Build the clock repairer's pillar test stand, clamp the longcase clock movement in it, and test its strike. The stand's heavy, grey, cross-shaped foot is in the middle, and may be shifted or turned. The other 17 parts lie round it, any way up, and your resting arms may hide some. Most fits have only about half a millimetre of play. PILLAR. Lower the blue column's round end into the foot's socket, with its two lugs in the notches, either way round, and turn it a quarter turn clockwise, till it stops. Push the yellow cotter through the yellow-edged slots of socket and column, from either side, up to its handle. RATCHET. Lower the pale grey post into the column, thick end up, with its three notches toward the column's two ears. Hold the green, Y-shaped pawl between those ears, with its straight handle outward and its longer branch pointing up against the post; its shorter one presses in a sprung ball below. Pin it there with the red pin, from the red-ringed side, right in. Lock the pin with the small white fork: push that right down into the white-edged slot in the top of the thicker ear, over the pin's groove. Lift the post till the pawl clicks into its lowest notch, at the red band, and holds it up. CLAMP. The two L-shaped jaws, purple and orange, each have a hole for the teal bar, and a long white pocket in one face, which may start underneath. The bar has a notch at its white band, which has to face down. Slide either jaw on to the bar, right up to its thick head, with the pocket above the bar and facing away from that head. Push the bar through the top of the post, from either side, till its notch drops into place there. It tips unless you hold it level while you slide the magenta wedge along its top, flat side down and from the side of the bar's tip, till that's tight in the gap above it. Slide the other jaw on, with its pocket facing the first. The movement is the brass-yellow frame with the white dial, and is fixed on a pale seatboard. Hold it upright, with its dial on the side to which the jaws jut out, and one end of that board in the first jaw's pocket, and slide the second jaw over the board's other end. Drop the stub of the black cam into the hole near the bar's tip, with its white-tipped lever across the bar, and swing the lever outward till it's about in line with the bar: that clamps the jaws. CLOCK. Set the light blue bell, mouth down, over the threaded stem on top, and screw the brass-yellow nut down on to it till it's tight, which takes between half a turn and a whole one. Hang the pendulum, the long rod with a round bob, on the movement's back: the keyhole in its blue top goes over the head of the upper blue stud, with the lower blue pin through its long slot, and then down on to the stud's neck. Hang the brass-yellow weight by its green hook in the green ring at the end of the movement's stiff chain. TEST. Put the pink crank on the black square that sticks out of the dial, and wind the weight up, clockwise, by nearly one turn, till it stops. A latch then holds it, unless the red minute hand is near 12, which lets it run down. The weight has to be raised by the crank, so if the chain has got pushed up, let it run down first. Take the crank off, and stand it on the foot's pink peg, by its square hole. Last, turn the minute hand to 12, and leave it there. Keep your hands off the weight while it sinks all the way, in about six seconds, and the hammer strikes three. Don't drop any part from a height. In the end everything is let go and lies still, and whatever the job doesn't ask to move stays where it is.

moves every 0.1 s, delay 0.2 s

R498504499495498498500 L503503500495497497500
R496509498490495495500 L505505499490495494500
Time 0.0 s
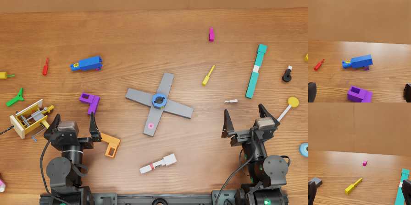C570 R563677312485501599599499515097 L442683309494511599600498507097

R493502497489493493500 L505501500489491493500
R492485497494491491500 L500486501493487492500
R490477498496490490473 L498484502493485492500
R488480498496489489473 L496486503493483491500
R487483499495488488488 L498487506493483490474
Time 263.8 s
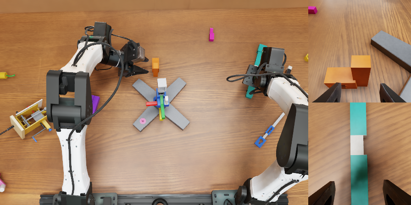C570 R592716354519586547593499464055 L494711362587550502501502400043

hold
hold
hold
hold
hold
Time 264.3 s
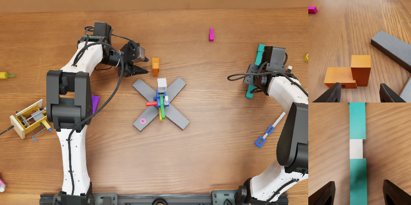C570 R593716356519586548593499464055 L494711362587550502501502400043

R501507505
R502513508
R502515506
R503514504
R503510505
R502508505
R501508504
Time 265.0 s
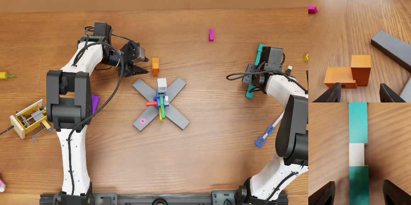C570 R594721358519586548593499464055 L494711362587550502501502400043

R501506503
R501506503
R502506503
R502507504
R501506502
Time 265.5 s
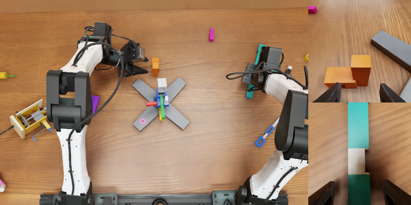C570 R595724360519585548593500464055 L494711362587550502501502400043

R500503500
hold
hold
hold
R500500500500500501460
R500500500500500501460
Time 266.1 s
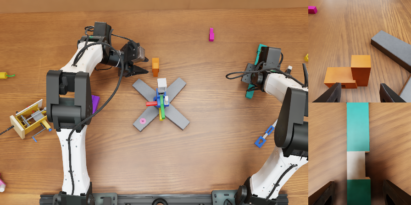C570 R595726361519586548593499464055 L494711362587550502501502400043

R500500500500500501467
R500500500500500500477
R500500500500500500478
R500500500500500500478
R500494499
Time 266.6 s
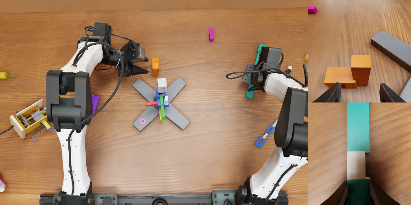C570 R595726361518586548593500464024 L494711362587550502501502400043

R501488499
R501483499
R501477499
R500478499
R500480501
R501481503503500499490
R501481503503500499490
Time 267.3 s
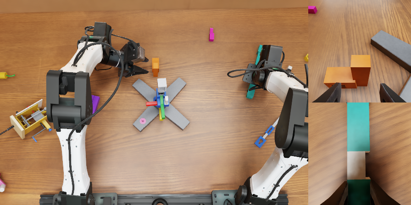C570 R595725360518587546593500464024 L494711362587550502501502400043

R501481503503500499490
R501482503504500499490
R501483504504500499490
R501488503503500499490
R500495501
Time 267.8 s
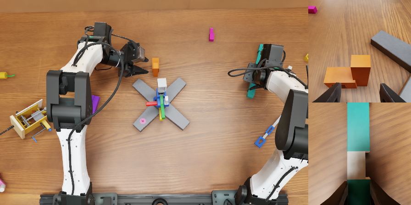C570 R595722360518587546593500464024 L494711362587550502501502400043

hold
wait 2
R493494501499499506490 L497499504507500499500
R485489501499497513490 L493497507514501498500
R474482504500495519490 L490493511520501496500
R466478507501495524490 L490487514524502495500
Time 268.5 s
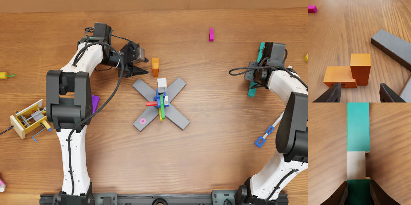C570 R594720360516587546594501465024 L494712362587550504501504400043

R457479508501494526490 L493484514525504494500
R452482507501494527490 L495485513524504494500
R461488505501496521490 L498488509518504495500
R457489504500496521490 L498489509517504495500
R452488503499495522490 L498489512521504495500
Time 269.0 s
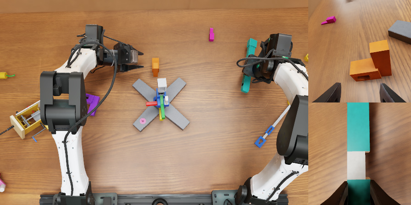C570 R584713361490589545592525470024 L489711369589543517502532405043

R456490503499495519490 L498492509517504496500
R453491503498494520490 L499495508515504496500
R450492502497494521490 L500496512518504495500
R454494502497495519490 L500500510515503496500
R451497500496495521490 L500507507512503496500
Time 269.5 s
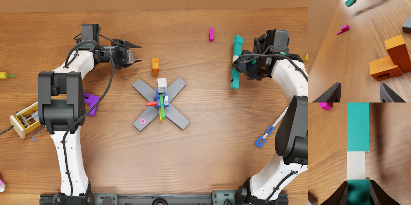C570 R571708363470584544586544474024 L488707374591534525502555417043

R449500499495494522490 L500512509513503496500
R453502500495495520490 L501515508510503496500
R450502501495494521490 L501520507509503496500
R447505501494494523490 L502519509511503496500
R453508499494494521490 L502519508507503496500
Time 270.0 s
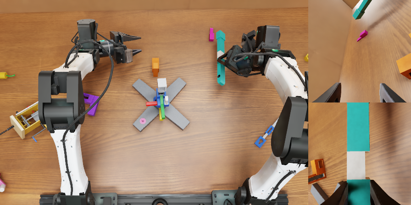C570 R556702364451576543576561479024 L488702380593523530503576435043

R450509497492493522490 L503519508507503496500
R448508496492493523490 L504515512511503495500
R454511495491494520490 L504511512510502496500
R452511492490493521490 L507512512509502496500
R451512492489492523490 L509511514512503496500
